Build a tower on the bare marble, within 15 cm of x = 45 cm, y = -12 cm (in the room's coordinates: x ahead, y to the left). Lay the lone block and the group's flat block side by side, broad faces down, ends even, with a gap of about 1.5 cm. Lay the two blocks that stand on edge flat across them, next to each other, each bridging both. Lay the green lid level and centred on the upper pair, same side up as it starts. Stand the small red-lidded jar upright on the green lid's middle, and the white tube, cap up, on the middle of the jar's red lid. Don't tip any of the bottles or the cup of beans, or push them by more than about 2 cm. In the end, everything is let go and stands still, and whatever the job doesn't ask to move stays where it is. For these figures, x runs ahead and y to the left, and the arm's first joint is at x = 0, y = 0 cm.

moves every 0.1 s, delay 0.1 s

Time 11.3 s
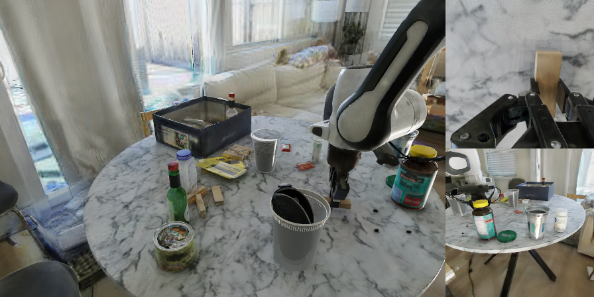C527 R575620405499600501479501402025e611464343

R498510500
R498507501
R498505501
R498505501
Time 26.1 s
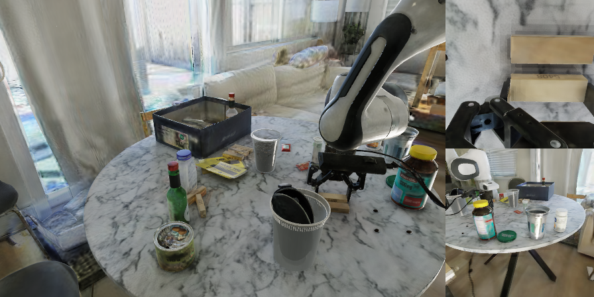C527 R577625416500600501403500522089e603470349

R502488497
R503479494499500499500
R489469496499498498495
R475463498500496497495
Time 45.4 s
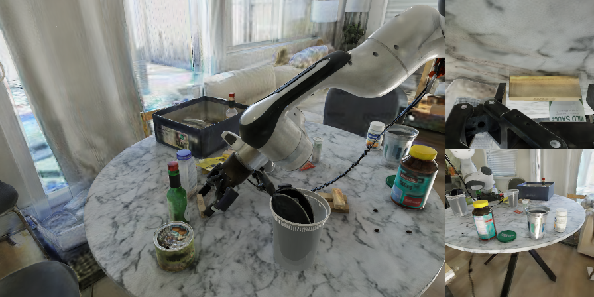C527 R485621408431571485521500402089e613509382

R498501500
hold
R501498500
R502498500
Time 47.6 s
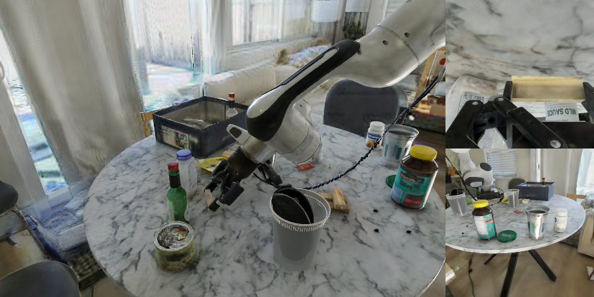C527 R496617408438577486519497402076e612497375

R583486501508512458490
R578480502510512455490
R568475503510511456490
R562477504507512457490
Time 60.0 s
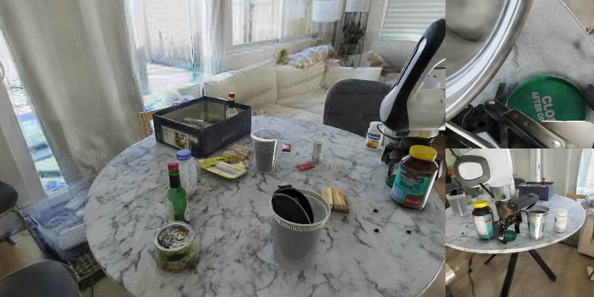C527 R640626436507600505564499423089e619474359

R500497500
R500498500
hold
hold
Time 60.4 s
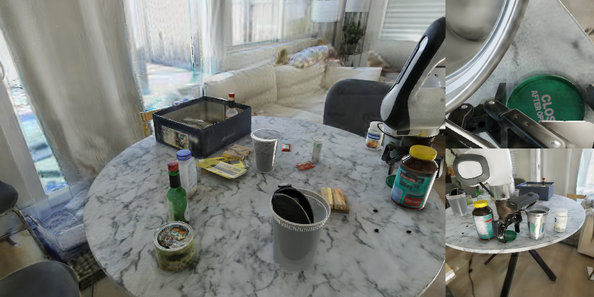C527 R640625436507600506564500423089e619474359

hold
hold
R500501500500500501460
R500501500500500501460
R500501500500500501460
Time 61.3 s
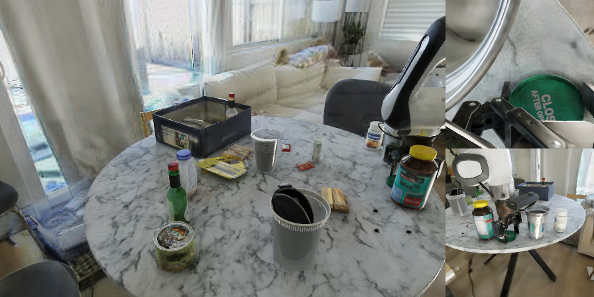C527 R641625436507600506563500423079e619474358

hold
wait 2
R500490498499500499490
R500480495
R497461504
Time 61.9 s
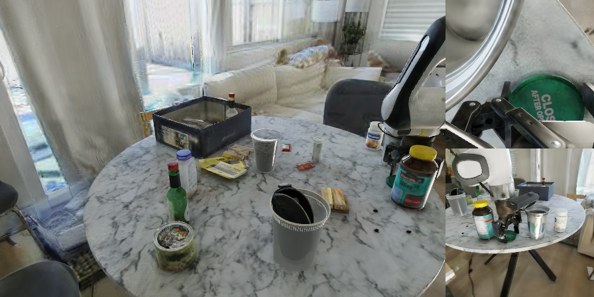C527 R641624436507600506564500424079e619473357

R494445513498501499490
R485429519497502499490
R478419524497503499490
R463421512498509499490
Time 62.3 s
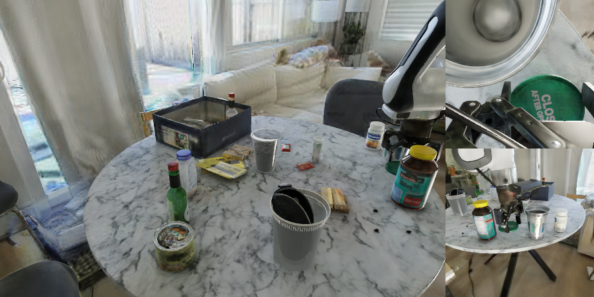C527 R637608442507600506565500424079e619468350

R452427499499515499490
R441441479499525499490
R435452465499532499490
R432469453499539499490
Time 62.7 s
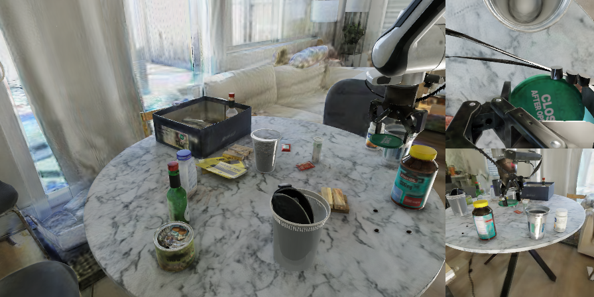C527 R620589441508600506551501414079e618461338

R432482445499544500490
R436503443500546500490
R441519443501547501490
R449537444500545500490
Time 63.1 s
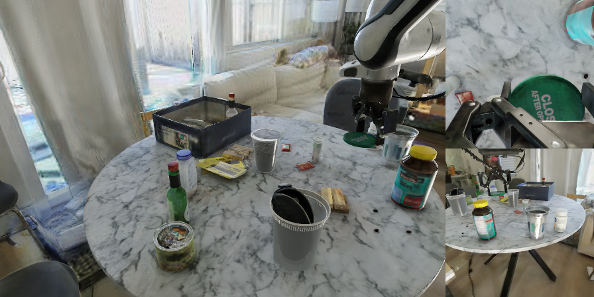C527 R598588426509600502510501400079e616458329

R454549449500543501490
R462551456499536501490
R466550463499530501490
R479541477499519500490
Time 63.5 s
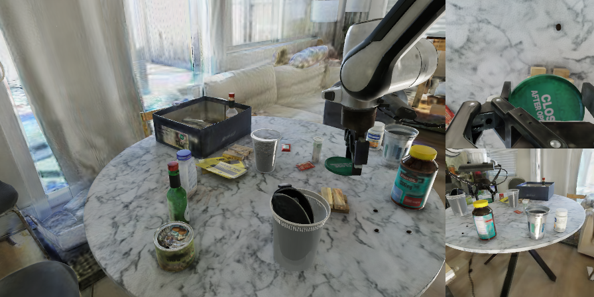C527 R584601411508600498474500403079e613459329

R490532489499510499490
R497520498499506499490
R499511503500505499490
R498505504500504500490
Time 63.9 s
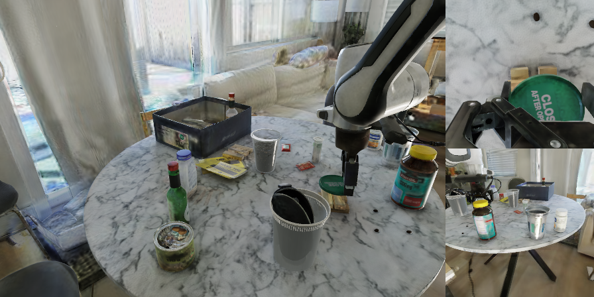C527 R582609407508600497468499405079e609460333

R498502505500504500490
R498502505500503500490
R498502505500503500490
R498502505
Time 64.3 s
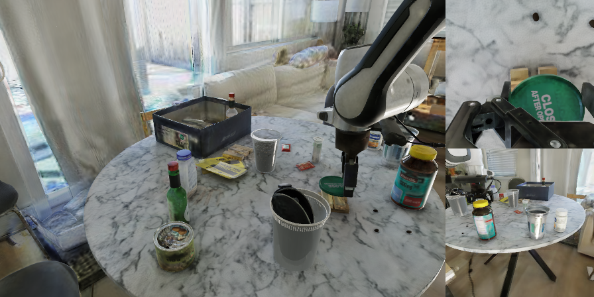C527 R582609407508600497467499406079e609460333

R498502504
R499502503
R499501502
hold
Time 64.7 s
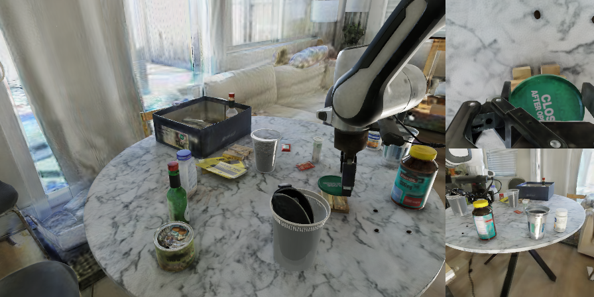C527 R582610408508600497466500406079e608461334

hold
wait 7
R500507500
R499515501500501501490
R498518501
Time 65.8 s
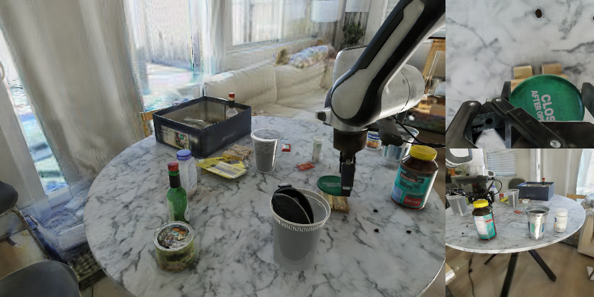C527 R582610408508600496465499406079e607461335

R498520502
R499519501
R500517500500498499490
R499512501
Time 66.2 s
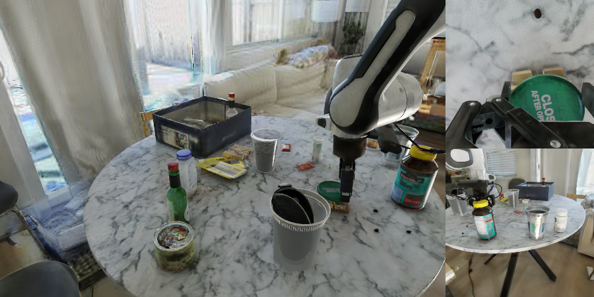C527 R582615407508600496464499407079e606463338

R498507502
R498504503
R498503503
R499502503
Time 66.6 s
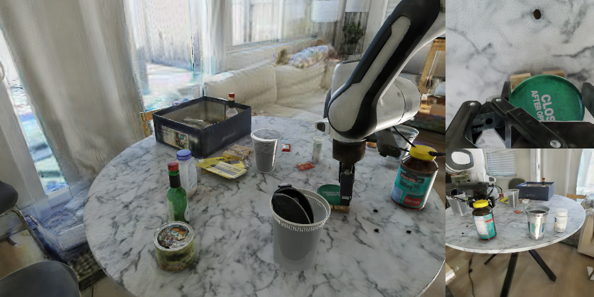C527 R582616407509600495464499407079e605464339

R499502503
R499502502
R499502502
hold
hold
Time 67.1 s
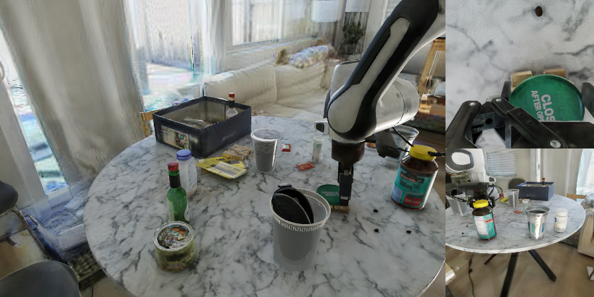C527 R581617408509600496465499406079e604464339

hold
hold
hold
hold
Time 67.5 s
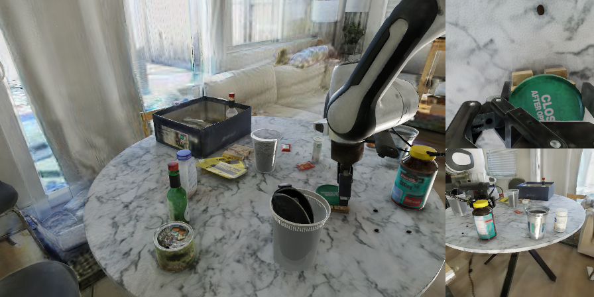C527 R582617408509600496466500406079e604464340

hold
hold
hold
hold
hold
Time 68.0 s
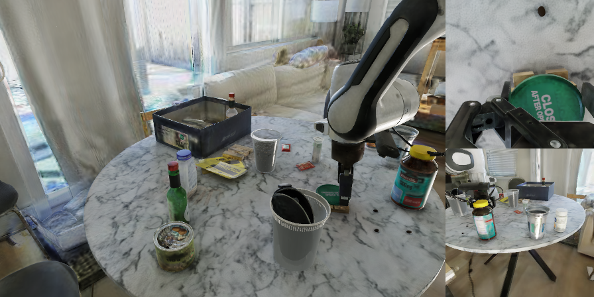C527 R582617408509600496465500406079e604464340

R500499499500500500514
R501499499500500500510
R501499499500500500510
R501499499500500500505
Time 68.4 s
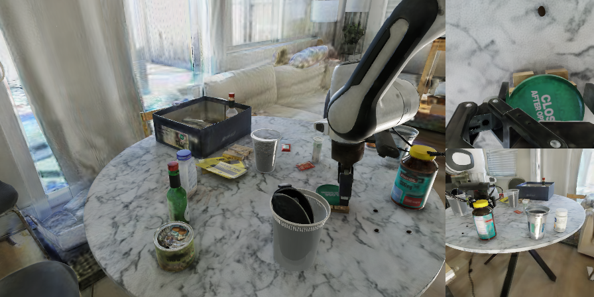C527 R582617408509600496465500406089e605464340

R508489495
R516480491
R503464496500501499500
R488451501500502499500
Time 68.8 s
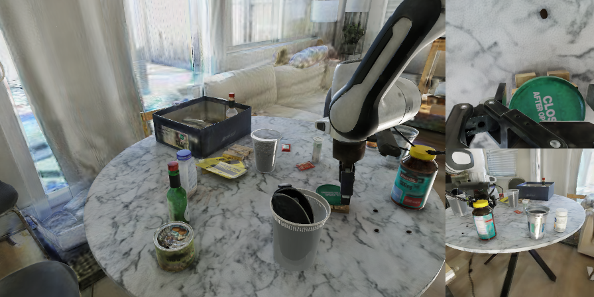C527 R583615409509600497466500406089e606463338

R459445507499506501479
R435445511498509503479
R420451515498511504482
R414458517498512504492
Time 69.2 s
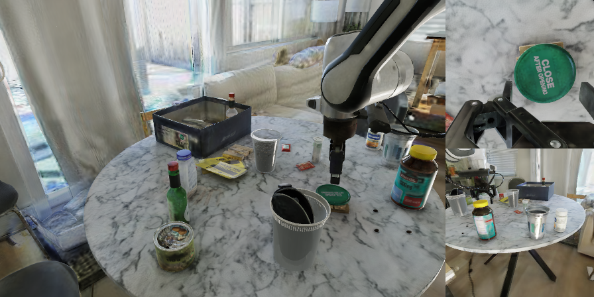C527 R569599413506600498462501408068e607461333

R414463520498513504500
R416467522498514503500
R416470524498514503500
R415471525498515503500
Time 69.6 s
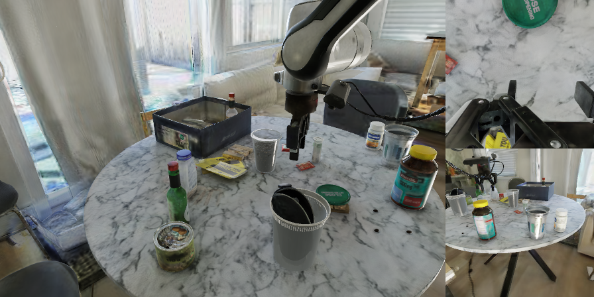C527 R545586420501600500452501412068e602462334

R413472526498515504500
R412472526498515504500
R411474526499515504500
R410476526499515503500
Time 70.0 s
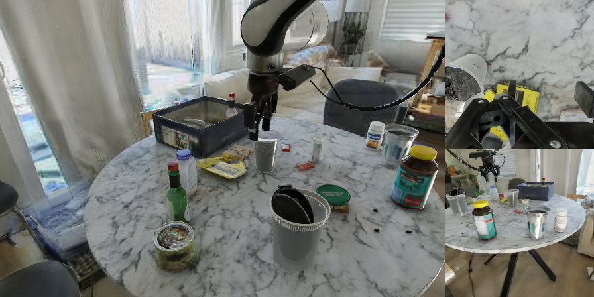C527 R521576429496600503442500419068e594468339

R407483527499515503500
R405491528499514503500
R407512528499513503500
R409531527500513503500
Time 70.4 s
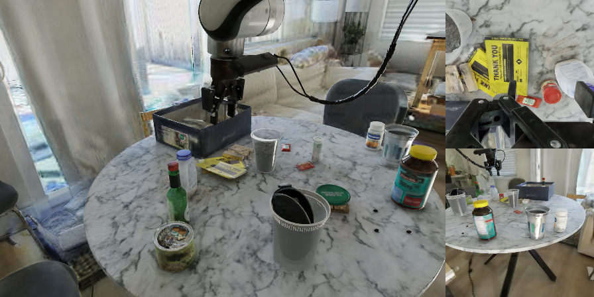C527 R497570437492599507432500427068e582480347

R419555524500512503500
R428571521501511503500
R441573516501509502500
R449569514501507503500
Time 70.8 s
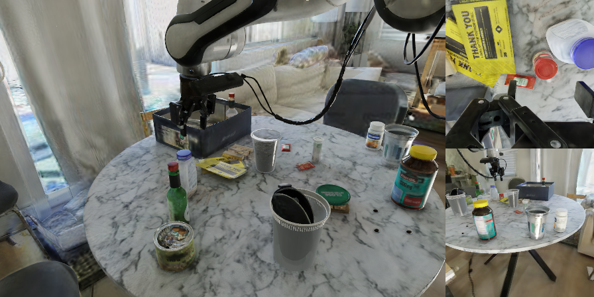C527 R478588443491599508425499434068e570499355

R465552510502504502500
R478539506502502500500
R485520502
R488506500
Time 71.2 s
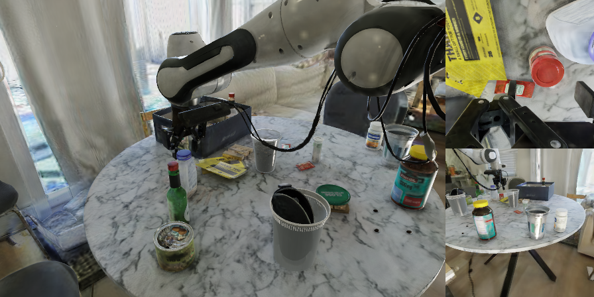C527 R473604446491599509424499436068e565514359

R489498498
R491497496
R493498495
R494500494
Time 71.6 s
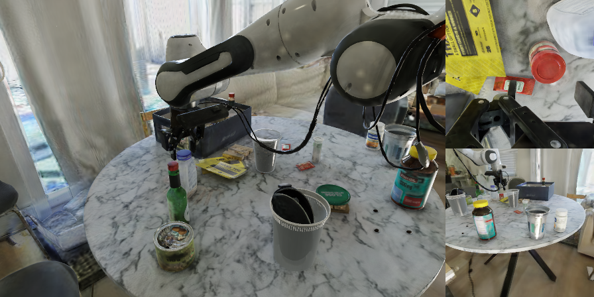C527 R471603447490599511423499436068e564517359

R497502495
R499502496
R501501499
hold
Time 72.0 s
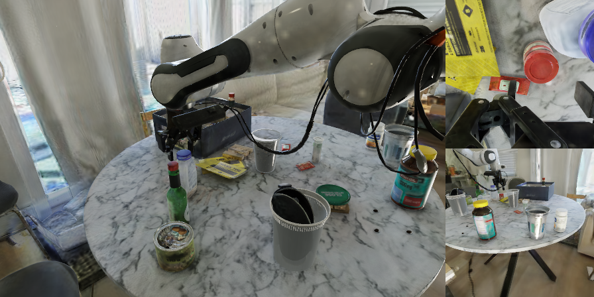C527 R470603446492599511423501436068e563518358

hold
hold
hold
hold
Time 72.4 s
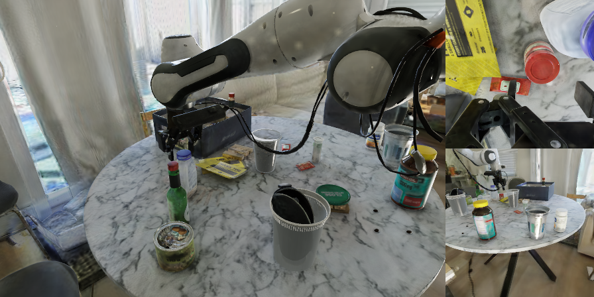C527 R470603446492599511423500437068e563519358

hold
R500509499
R499518499500500502500
R499525499
R498528500
R497524501
R496519502
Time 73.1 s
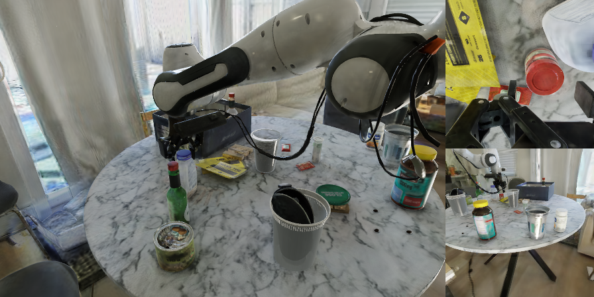C527 R471610446492599510422500437068e563521358

R496514501
R497511500501499501500
R497507500
R497504501
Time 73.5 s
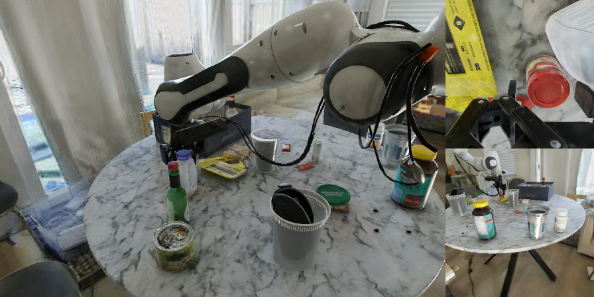C527 R471614445493599509422500437068e562523359

R496502501
R496501501
R496501501
R496501502
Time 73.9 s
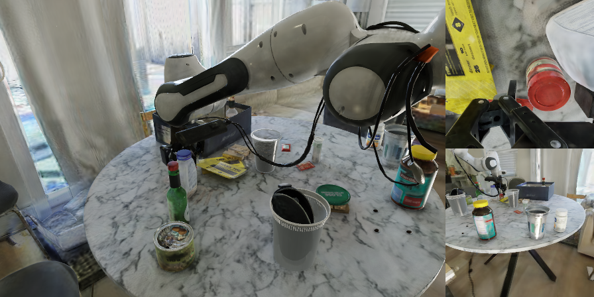C527 R471614445492599510422500437068e562523359

R497501501
hold
hold
hold
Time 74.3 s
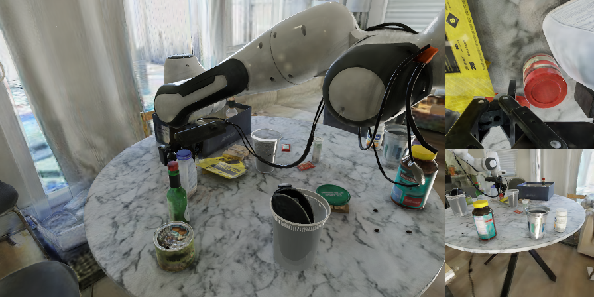C527 R470614445491599510423499437068e562523359

R502500501
R502500501
hold
hold
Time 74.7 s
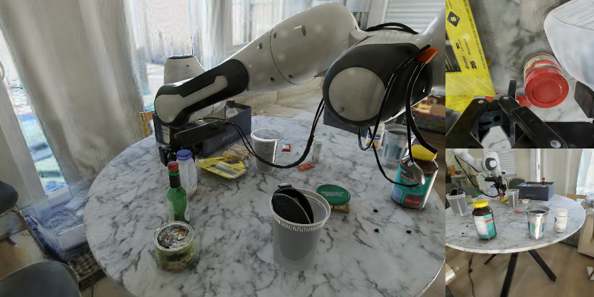C527 R470614446491599511423500436068e562523359

hold
hold
hold
R500499499500500500460
R500499499500500500460
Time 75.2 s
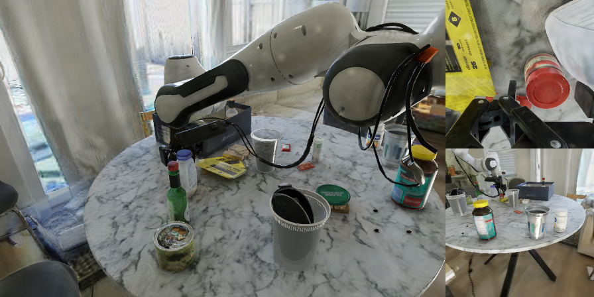C527 R470615446491599511423500436066e562523359

R501498499500500500460
R501498500500500500460
R501497499500500500460
R501497499500500500460
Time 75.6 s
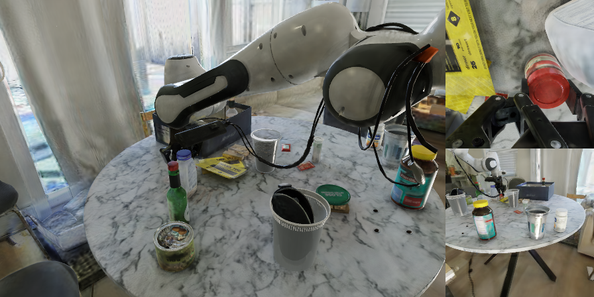C527 R470615446491599511423500436044e562523359

R503488498499500499460
R505478496498500499460
R516464502
R527452508497500499490
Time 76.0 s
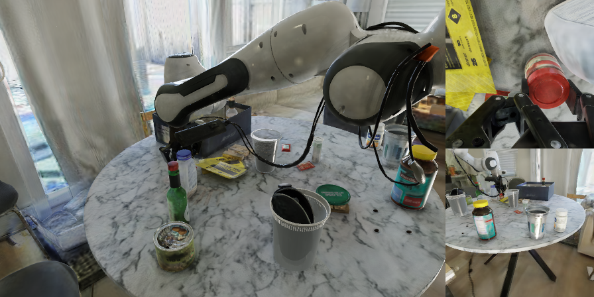C527 R470612447490599512423500436044e563521359

R544445519497502498490
R557441526496504498490
R569446520497505499490
R577453511497506500490
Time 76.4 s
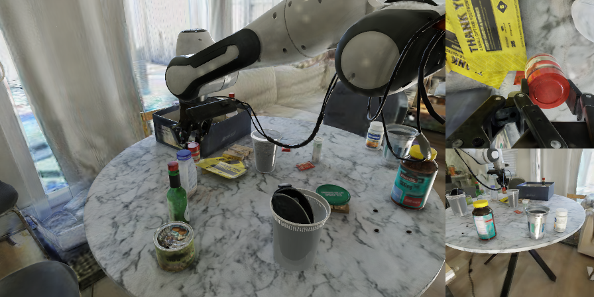C527 R482596457490599513421500438044e569509360

R582465485497508500490
R584474464498509501490
R584484443498511500490
R590497424496512499490
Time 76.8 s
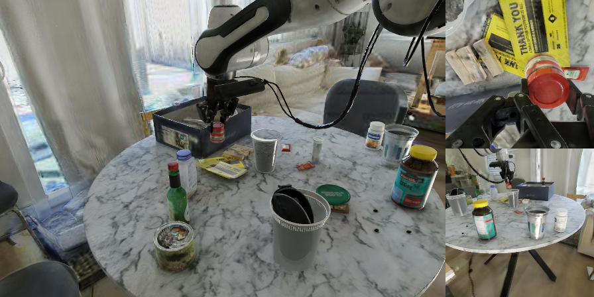C527 R501583460488598517417500444044e580490356

R598515410494513497490
R604529403493513495490
R608537401493513494490
R606534405494512495490
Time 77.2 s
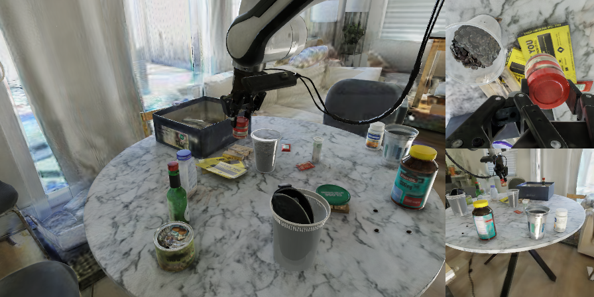C527 R523582443491598517412500452044e591471343

R599523417496512497490
R591508431499511500490
R588501445500511502490
R587501454501510503490
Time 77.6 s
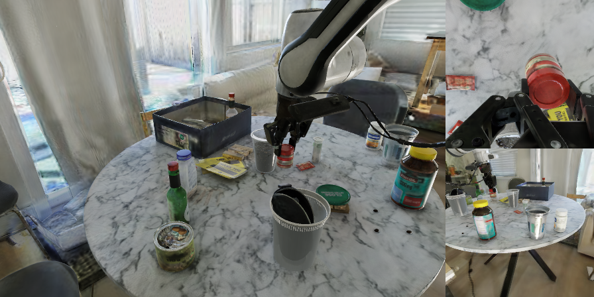C527 R550592422496599514409502459044e604461332

R580504463501508503490
R572506470500506502490
R548511479499504502490
R528514488499504502490
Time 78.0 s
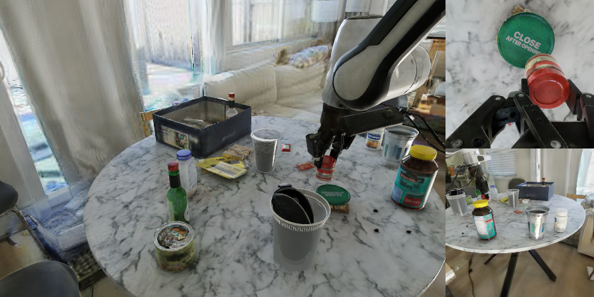C527 R572595412496599514407501464044e614457324

R512510496499503502490
R504505501499503502490
R502501505500503501490
R501500506
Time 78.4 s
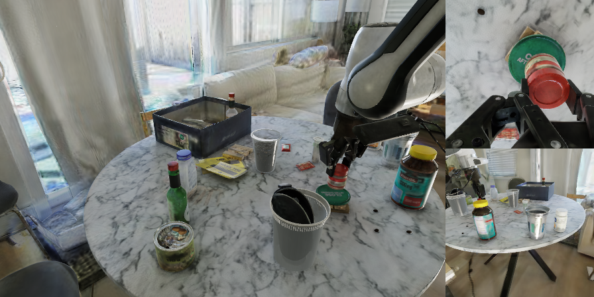C527 R575598410496599513407501464044e615457323

R501500506
R501500506
R501500506
R501500505
R500500504
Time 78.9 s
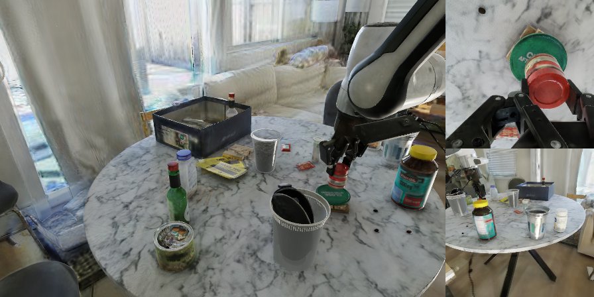C527 R575598410496599513406500466044e615457323

R498500503
R498500502
R498500501
hold
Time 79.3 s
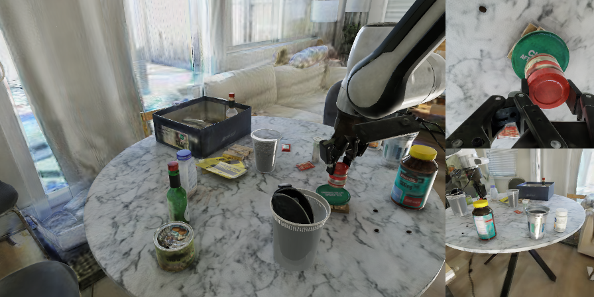C527 R575598411496599513406500467044e615457324

hold
hold
hold
hold
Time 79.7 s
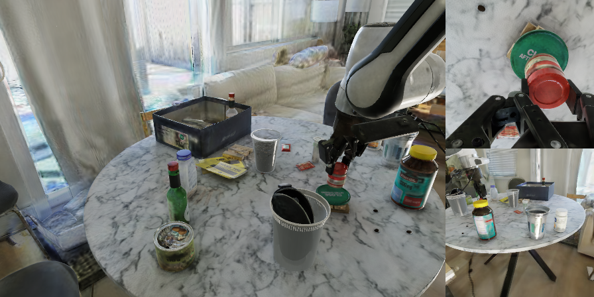C527 R575598411496599513406500467044e615457324

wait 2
R499508501500499501490
R498515503
R498519503
R499520504
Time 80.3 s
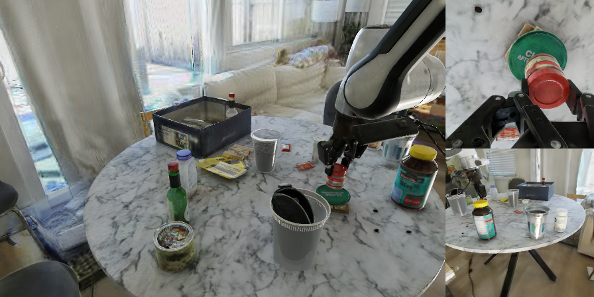C527 R574600411495599513405499468044e613457326

R501517502
R502515501500498499490
R501509501
R500505501
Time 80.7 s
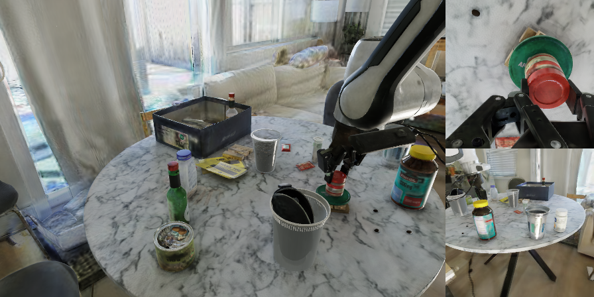C527 R575605411496599512405500468044e611459329

R499502502
R498500502
R498500502
R499500502
R499501501
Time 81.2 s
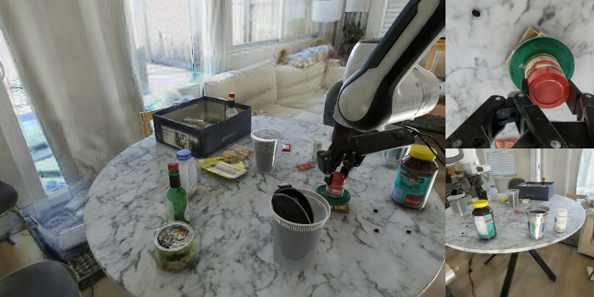C527 R575605411496599512405500468044e610459329

hold
hold
hold
hold
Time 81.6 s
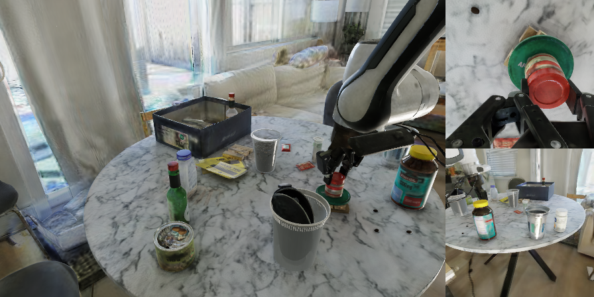C527 R575605411495599513406500466044e610459330

hold
hold
R501499500500500500519
R501499500500500500519
R501498500500500500519
